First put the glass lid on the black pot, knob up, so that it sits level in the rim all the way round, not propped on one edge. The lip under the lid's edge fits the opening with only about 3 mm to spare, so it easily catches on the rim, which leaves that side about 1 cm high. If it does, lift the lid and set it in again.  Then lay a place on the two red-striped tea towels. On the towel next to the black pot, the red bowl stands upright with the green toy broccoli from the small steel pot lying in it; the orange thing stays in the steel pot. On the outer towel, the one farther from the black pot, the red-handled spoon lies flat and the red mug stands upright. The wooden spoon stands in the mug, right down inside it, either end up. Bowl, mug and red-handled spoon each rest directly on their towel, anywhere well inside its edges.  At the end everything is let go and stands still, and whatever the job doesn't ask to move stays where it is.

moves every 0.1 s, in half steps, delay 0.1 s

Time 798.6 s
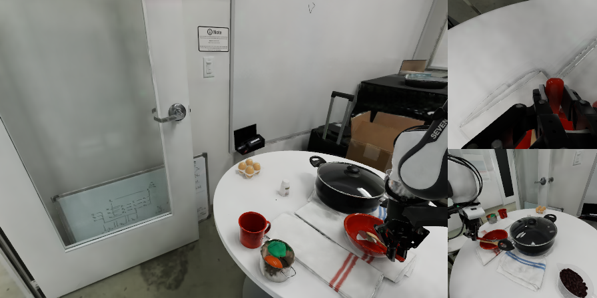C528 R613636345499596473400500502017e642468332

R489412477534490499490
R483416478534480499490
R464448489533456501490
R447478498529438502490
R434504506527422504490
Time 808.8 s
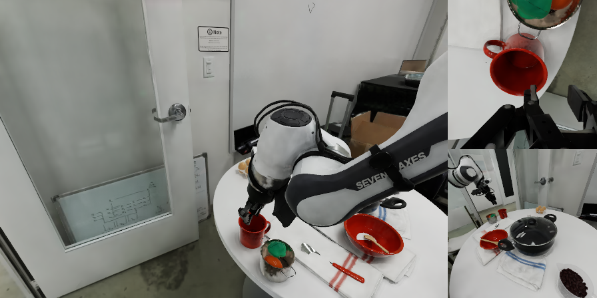C528 R516619363489596525430510429035e612497300

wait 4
R495512505
R493524507502498502500
R488554516505498503500
R483584525507498507500
R476596532507498509500
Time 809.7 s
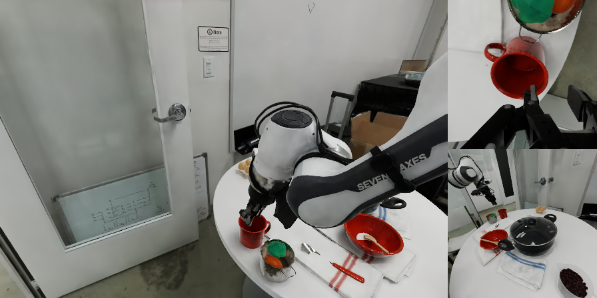C528 R518622363490596525430511429035e612499300

R468596533508498511500
R464582532507498509500
R460568530505500509500
R459556526505500509500
R461548524503500508500
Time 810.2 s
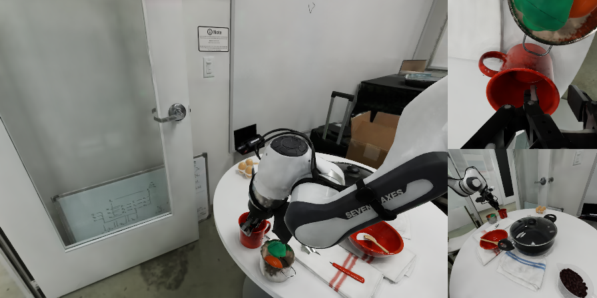C528 R517635367488595527431512429035e611510303

R466540519503500508500
R472534514503500506500
R475526510
R477520507
R481518507
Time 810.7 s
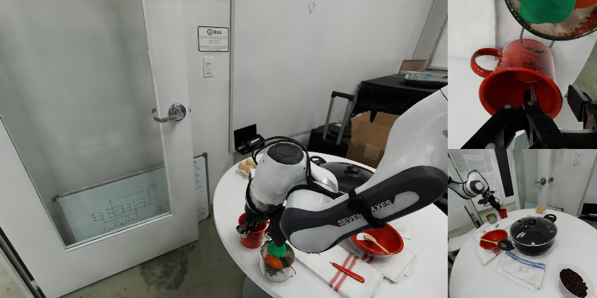C528 R515638368486595528431511429035e612516304

R483516507
R485516506
R485514506
R482504505
R480494501
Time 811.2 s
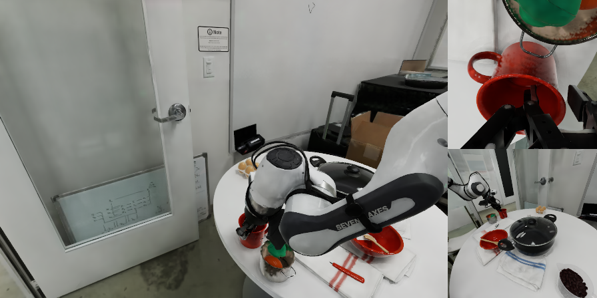C528 R515642369486595528430511429035e612519305

R482488501
R490488499
R496492501
R502498502
R507500503
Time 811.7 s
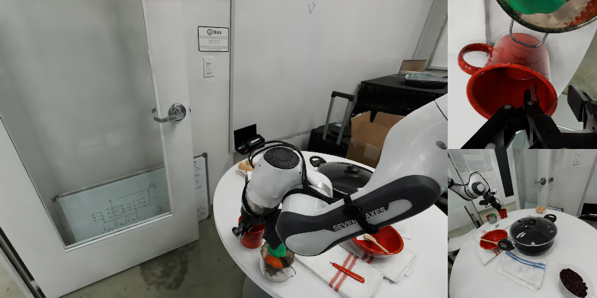C528 R512640369485595529430510429035e612521305

R506500501
R506500501
R504500499
R504500499
R504500497
R504500497
R504500497
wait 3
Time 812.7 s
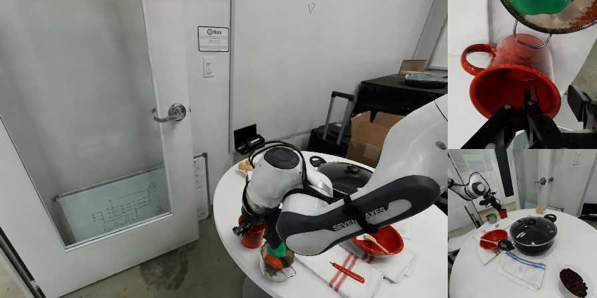C528 R513641369485595529430511429035e612521305

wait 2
R500498498500500500466
R500498500500500500466
R500498500500500500469
R500498502500500500479
R500498500500500500488
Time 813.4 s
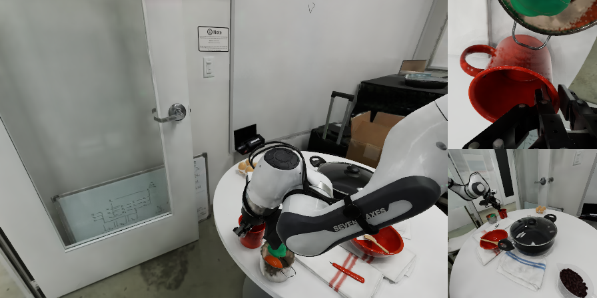C528 R513641369485595529430511429009e612521305

R500498500500500500492
R500500500500500500492
R502486502500500500492
R503472504
R516456512
R529442518
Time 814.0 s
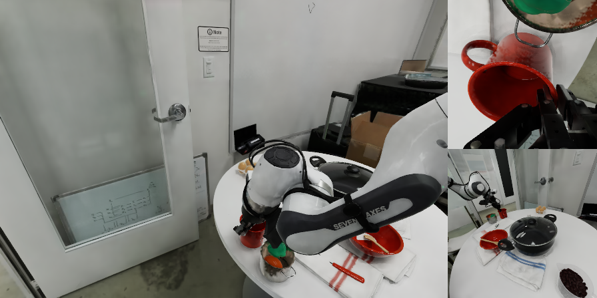C528 R513639370486595529430511430008e612518305

R565450529
R596462536
R625476528
R642484518
R640488502496496501492
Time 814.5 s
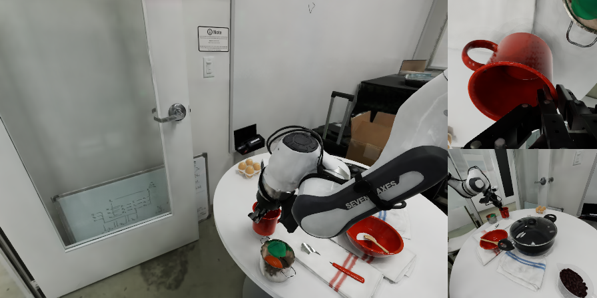C528 R529634378487594531429513431008e613505306

R630488491494496503492
R595500486494496503492
R564514485494496503492
R531520487495494505492
R507524493497494505492
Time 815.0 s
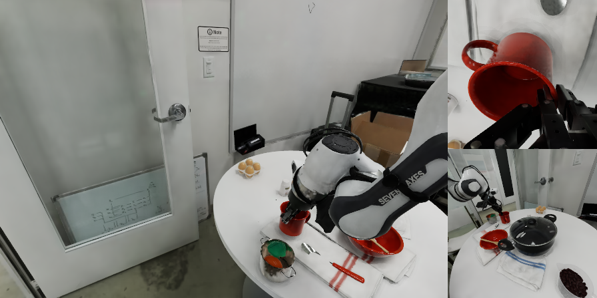C528 R548637377488595530429513430008e615496308

R494518499497496507492
R487512506499496506492
R483508509501496506492
R483508511501496506492
R483508511501496506492
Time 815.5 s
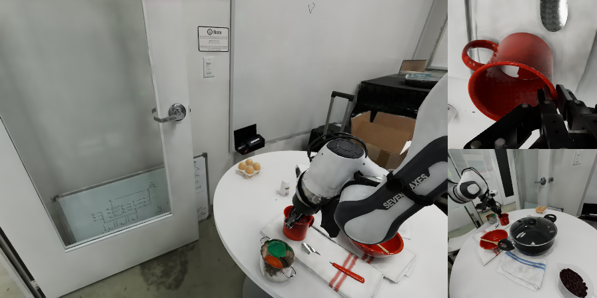C528 R550638376488595529430512430008e615496309

R483508511501496506492
R483508511501496506492
R485508510
R487506510
R487504508
R490504503
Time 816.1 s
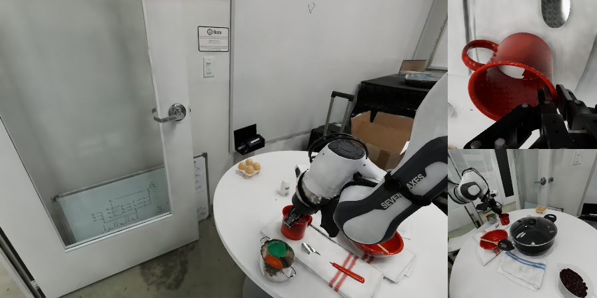C528 R548639377485595529431511429008e615497310

R494504501
R498504498
R499504496
R501504496
R501502496500500500522
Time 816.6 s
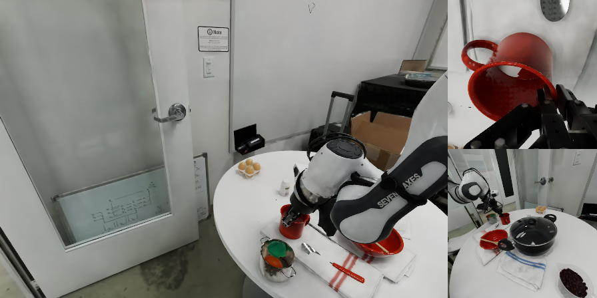C528 R547639378485594529431511429008e615497311

R501500496500500500522
R502500498500500500521
R502496502500500500512
R501492504
R501492504
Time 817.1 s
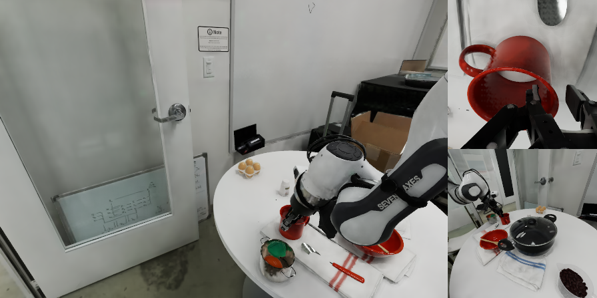C528 R548640377485595529431510429031e615498311

R501492504
R503492504
R503492504
R502494502
R502494500
R502494498
R502494498
R502494498
R502494498
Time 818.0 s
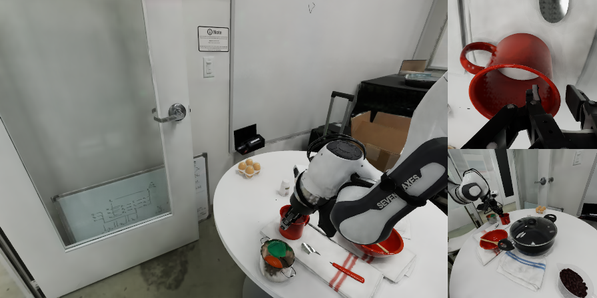C528 R547639377484594529431510429031e615498311

R504496497
R506498497
R506500497
R506500497
R506500497
R506500497
R504500497
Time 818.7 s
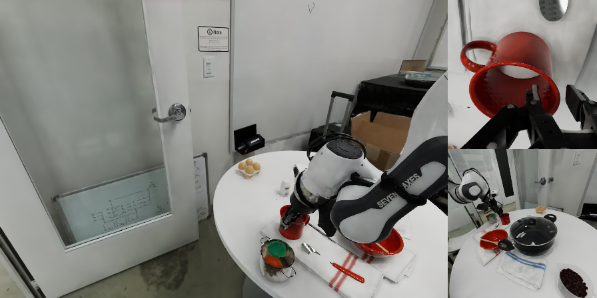C528 R547639377484594529431510429031e615497311

hold
hold
hold
R503484493
R504470489
R515438480500502498500
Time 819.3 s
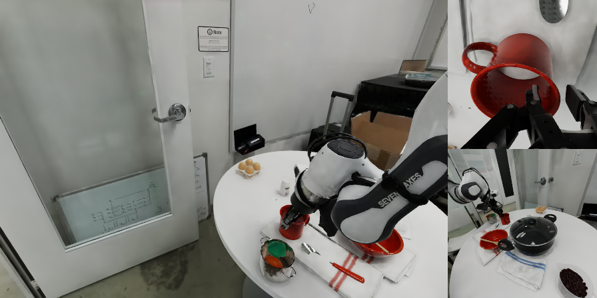C528 R548638377484595529431510429031e616494310

R526410472500506498500
R560416467495518497500
R590430465492532497500
R628458463487548496500
R651476466485560496500
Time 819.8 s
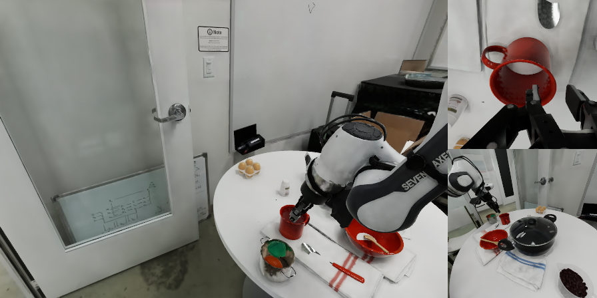C528 R557626372488595528423509436031e619482305

R661486466483566496500
R661486468484570498500
R659484469484570502500
R655482469484570504500
R649480470485570506500
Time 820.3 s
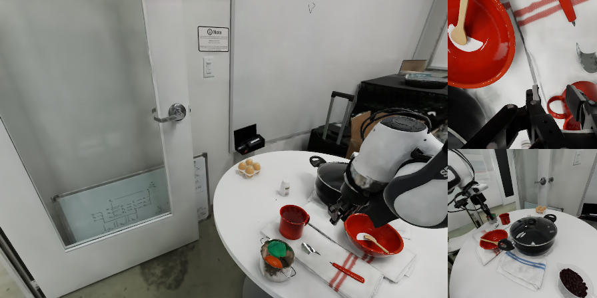C528 R588625366501598520404507472031e624471305

R642480473485568510500
R618480479490562512500
R599482484492554511500
R567484490496542511500
R544486496497532510500
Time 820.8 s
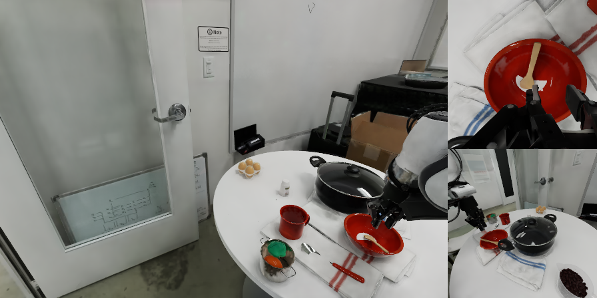C528 R613624361504599511400504506031e632463311

R520488501499524508500
R507490505501518506500
R495492507503512506500
R489494508503510506500
R487496510503508506500
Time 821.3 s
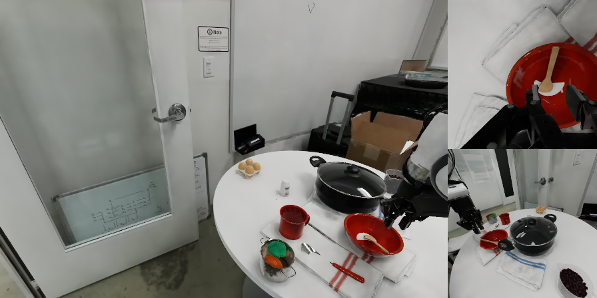C528 R618623360504600509401502513031e636460315

R488498512505508505500
R490498514505508505500
R492498511503506504500
R493500509
R495500507
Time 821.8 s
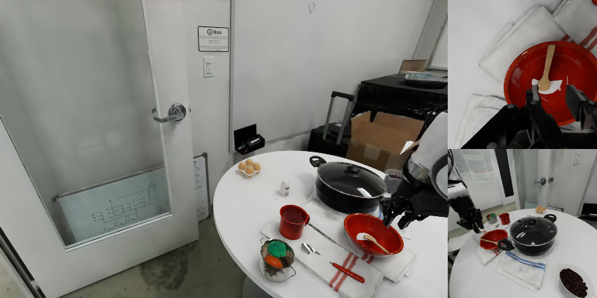C528 R617622361502599510401500516031e637460315

R492500503
R492502503
R494502501
R496502503
hold
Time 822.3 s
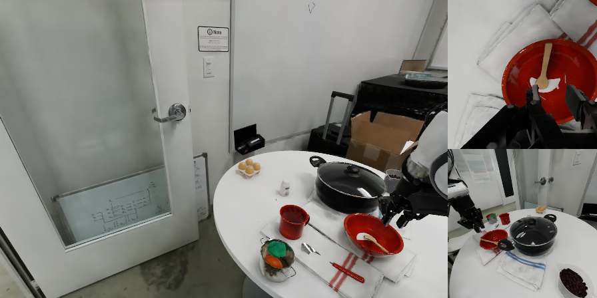C528 R616622361501599510401500517031e637460316

hold
R502504500
R502504500
R502504500
R502504500
R502504500
R502504500
R502504500
R502504500
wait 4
R498514500506500499491
R498526502512500498491
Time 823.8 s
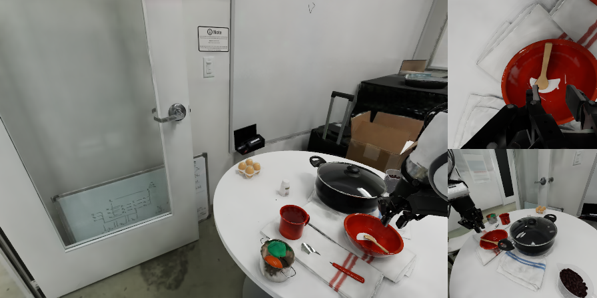C528 R616623361502599510401500517028e635462315

R494556503524500497494
R490582503536502495500
R490590501535502493500
R490586499531500493500
R490572503522500497500
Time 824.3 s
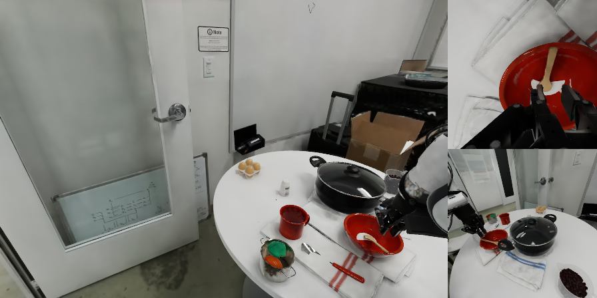C528 R616634360506597524402501518021e627473314

R491554509516500500500
R494542513510500503500
R491534509508500503500
R490526503507500503500
R490520501505500503500
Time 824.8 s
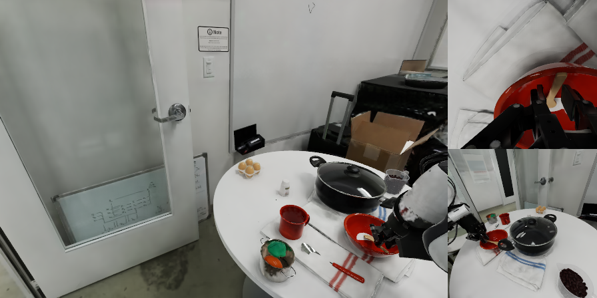C528 R616643361507596529402502517021e620484312

R492510501505502505500
R492502501505502505500
R494498501505500505500
R494496503
R494496503
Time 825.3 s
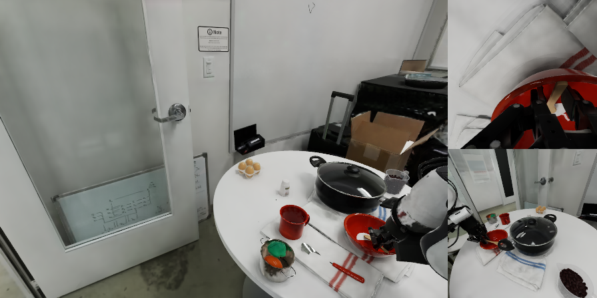C528 R615645361507595530402501518021e619487312

R496498501
hold
hold
hold
R502500498500500498479
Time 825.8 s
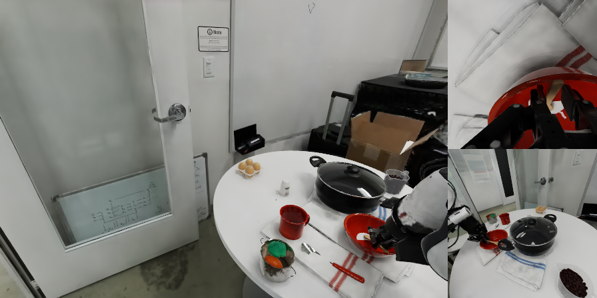C528 R614645361505595531402500518021e619487314

R502500498498500498479
R502500500498500498483
R502500500498500498491
R502500498498500498492
R502500500498500498492
R502488498
R502474498496500501492
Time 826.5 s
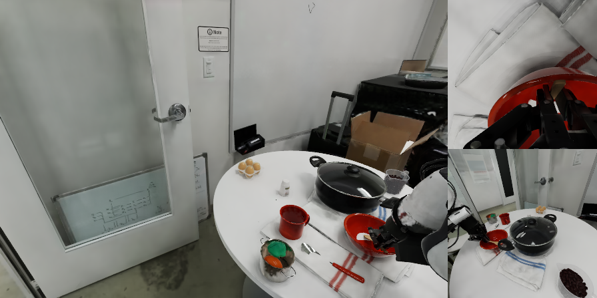C528 R615645361506595531402500518009e620486313

R500434498492500501492
R499394496488500502492
R487356496482500503492
R476332491476498503492
R442338490469498507492
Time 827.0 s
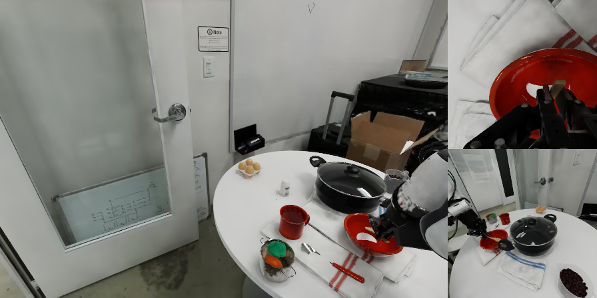C528 R613632364506596526402501519009e624475310

R415354488461500510492
R384394495457502510492
R364428508455502511492
R350454524457504510492e506508544
R341472535457504510492
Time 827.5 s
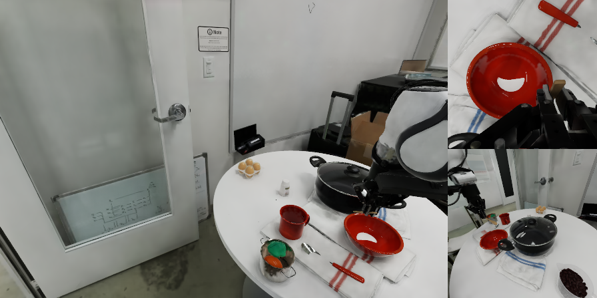C528 R593611363500600499402500520009e633460304

R338482540457506510492
R332492543457506510492
R336504542461504510492
R340510540463504509492
R366536536469504509492
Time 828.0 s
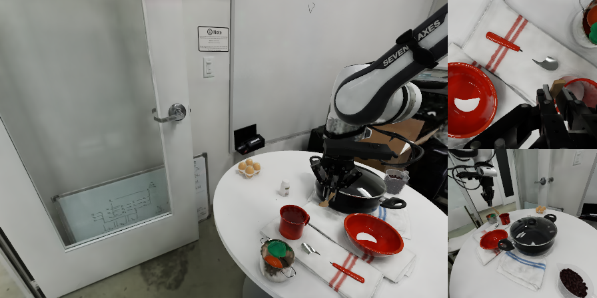C528 R567605369494596473403501523009e630468314

R388558535475504508492
R422582532483504507492
R446596530487504506492
R459602526491504507492
R465598525493502507492
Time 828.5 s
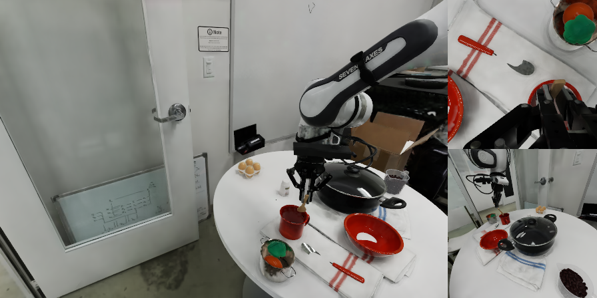C528 R558618375494594465403503524009e625485324

R467584523493502509492
R467570521496502511492
R466554517496500511492
R466544515496500511492
R467530511496500511492
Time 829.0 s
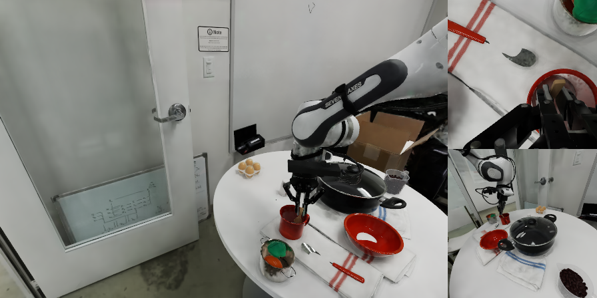C528 R558631379495593464403505525009e624497328

R469520507496500511492
R470510502496500511492
R470504500496500511492
R471502498496500511492
R471500498496500511492
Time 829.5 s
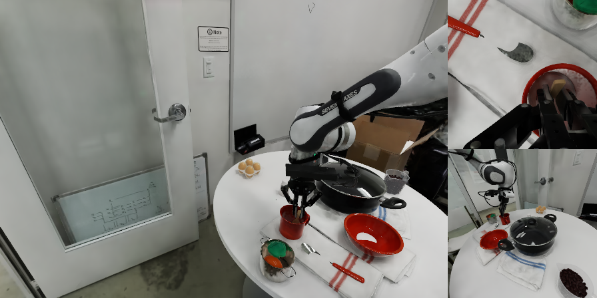C528 R557634380495593465403504524009e623501329

R473500498496502511492
R480502499495500509492
R488502500497500507492
R494502501
hold
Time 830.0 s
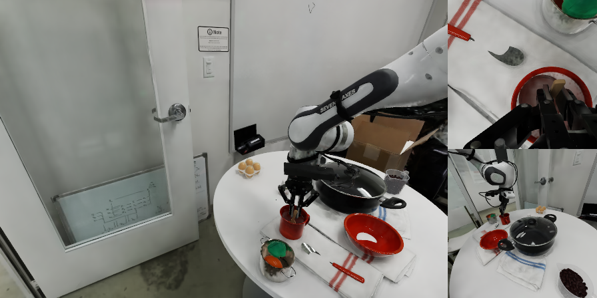C528 R554634380490592463403500525009e624502330

hold
hold
hold
R502498498500500498515
R502496498500500498515
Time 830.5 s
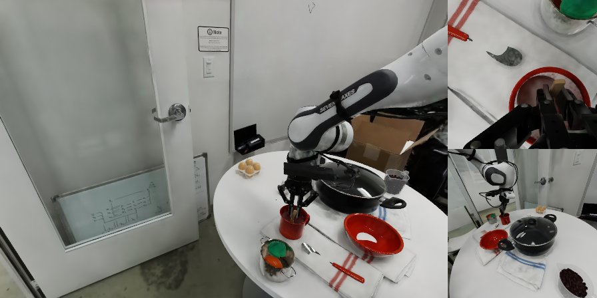C528 R554634379490592463403500525009e624503331

R502498500500500498514
R502498500500500498506
hold
hold
hold
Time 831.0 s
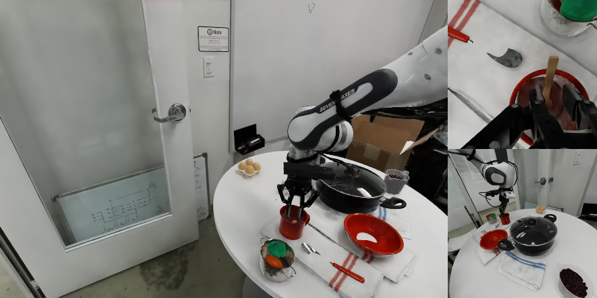C528 R554633379491592462403500525024e624503330

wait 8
R500488500506500499500
R500476502510500499500
R500446498520500495500
R499418496527500494500
R487420469531502493500
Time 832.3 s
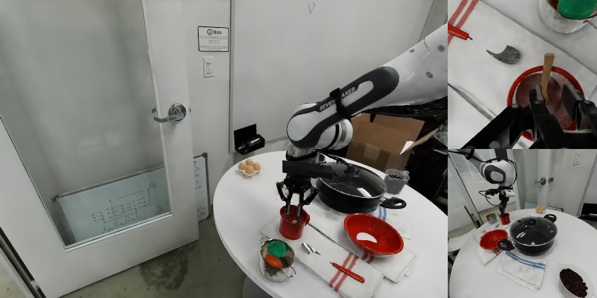C528 R552630381492594468403501525024e622500326

R479430440533504493500
R466456408535504491500
R459476387537504489500
R462488392535504491500
R469492410531504493500
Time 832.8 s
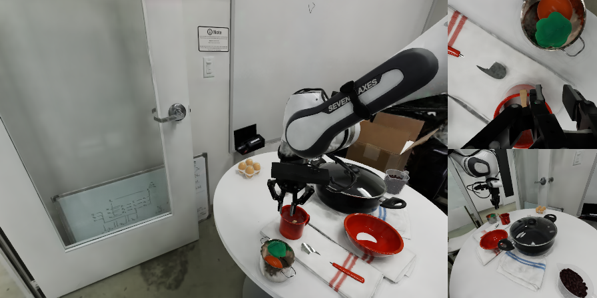C528 R541622366498599488404501526024e617490311

R485492441523504495500
R497492468518504497500
R507492491512504498500
R510494501510502501500
R513496504506502501500
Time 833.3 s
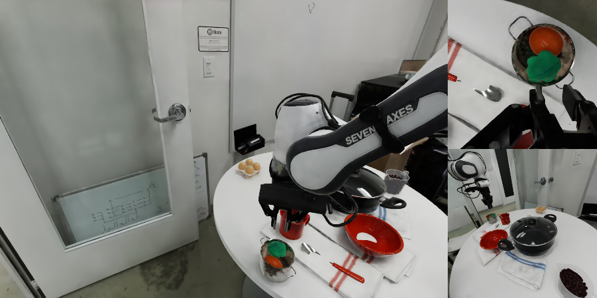C528 R536621356501600498404502528024e614490299

R513498504
R512498502
R512498502
R512498500
R512498500
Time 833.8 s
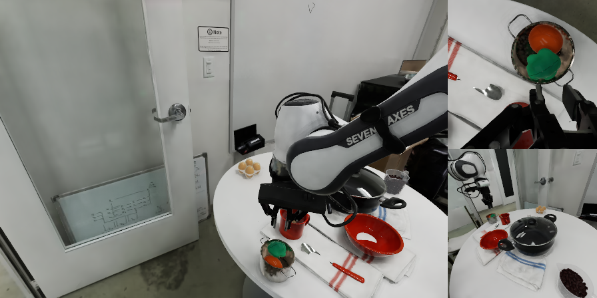C528 R536621357501600499404501529024e614489298

R510498499
R508494497
R505492495
R501492496
R501494496
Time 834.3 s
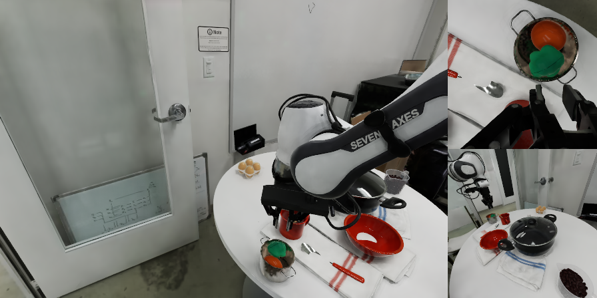C528 R538621357501600500404500529024e614489298

hold
hold
R498504498
R498504500
R496504501
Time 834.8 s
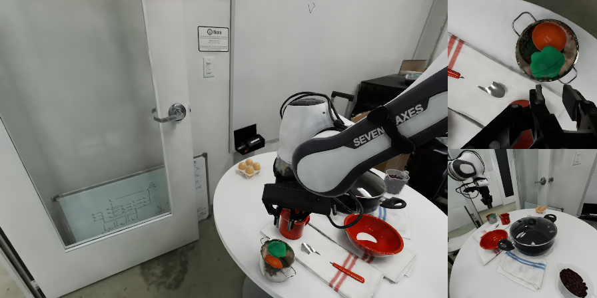C528 R538620356501600500404501529024e615487298

R498504502
R498502502
R499502504
R499502504
R499502504
R498502502
R498502502
R496502501
R496502501
R493510495504494499533
R492518489508492499533
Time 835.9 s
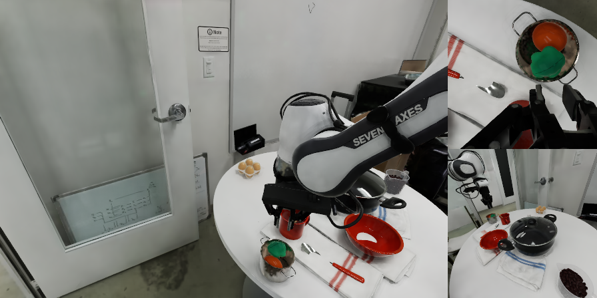C528 R538620356500600500404500528027e614488297

R488542475518482495530
R485564464525476494521
R487578466525478494512
R493584477521484495500
R498568498516494496500
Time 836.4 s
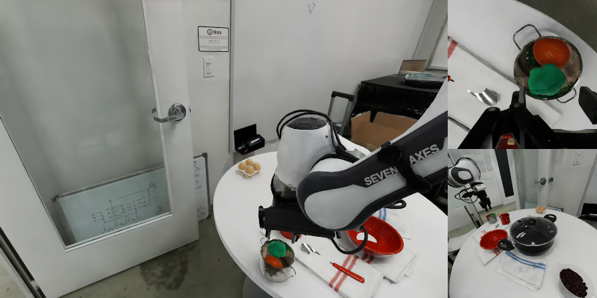C528 R536630349501600509401500515057e612493293

R496550517510500499500
R492536525508502499500
R489528524506502499500
R489528522
R490530518
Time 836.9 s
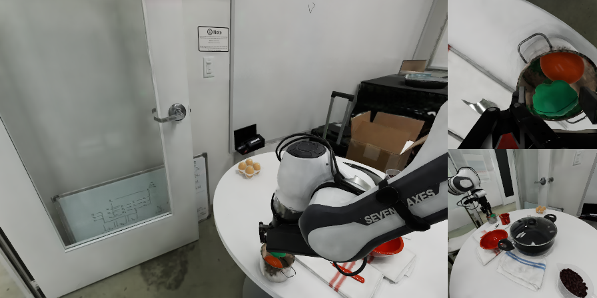C528 R537638350502599512401501514057e611500292

R490528516
R490524512
R494520511
R495516509
R495514509
